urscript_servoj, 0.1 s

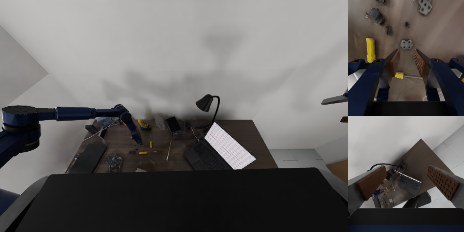R joints 95 -64 -152 -72 -145 -100, 254 -513 564, 54 12 -83, -54 -71 -45, 75. L joints 32 62 -64 97 -52 24, 421 297 38, -1 0 -100, 95 31 0, 29. Torso joints 238. Base. Camera 21 2 861, 62 2 -78, -2 -100 -4
servoj([1.6495, -1.1156, -2.6482, -1.2500, -2.5230, -1.7421]) # right
rq_move(0) # right
servoj([0.5518, 1.0782, -1.1158, 1.6902, -0.9003, 0.4267]) # left
rq_move(156) # left
set_torso([0.238])
set_base([0.000, 0.000, 0.0000])

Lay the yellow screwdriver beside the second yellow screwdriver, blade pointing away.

servoj([0.5023, 0.9967, -1.2864, 1.7164, -0.9538, 0.3626]) # left
rq_move(157) # left
